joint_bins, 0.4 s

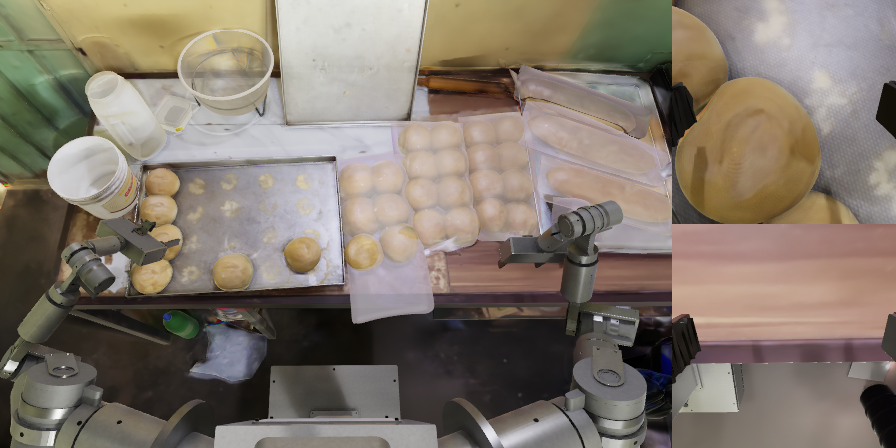R joints 132 -46 -87 -102 38 144 16, 419 -532 121, 2 -1 -100, 0 -100 1, 96. L joints 68 39 -70 -112 -46 79 -12, 525 498 98, 48 -33 -82, -56 -83 0, 90. Camera 48 -18 1317, 38 0 -92, 0 -100 0

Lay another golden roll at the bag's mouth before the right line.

128 128 128 128 128 128 128 255 136 119 117 140 115 117 149 235
